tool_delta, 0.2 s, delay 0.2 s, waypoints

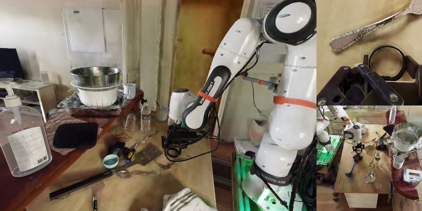R 111 532 646, 0 100 -1, -100 0 -7, 60. Camera 544, 2 38 92, 100 -6 0

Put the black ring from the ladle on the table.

R500498498500500502513
